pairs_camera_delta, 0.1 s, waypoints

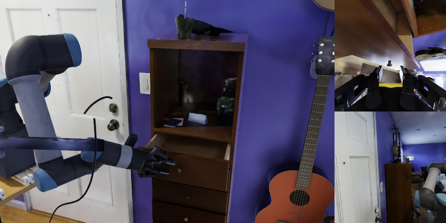R 0 198 970, 85 28 44, 47 -78 -41, 38. Camera 493, 0 -94 -35

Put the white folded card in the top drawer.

position x=-5 y=-35 z=-7 rotation rx=+0.3 ry=-9.1 rz=+6.0 grip=+1
